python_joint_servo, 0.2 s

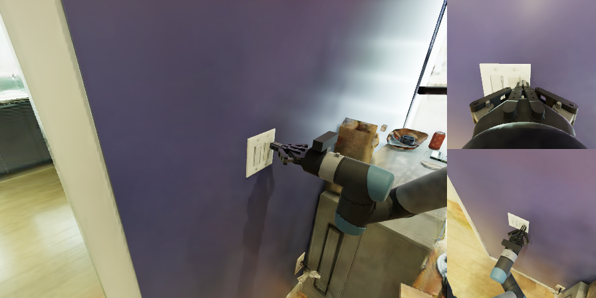R joints -223 -76 130 -233 -58 0, 576 -183 382, 98 -20 0, -20 -98 -1, 1. Camera 341 439 688, 52 -74 -44, -82 -57 -1
arm.servo_j([-3.900, -1.334, 2.264, -4.069, -1.017, 0.006])
arm.gripper.move(0.001)

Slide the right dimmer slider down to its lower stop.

arm.servo_j([-3.902, -1.295, 2.281, -4.121, -1.015, 0.005])
arm.gripper.move(0.000)
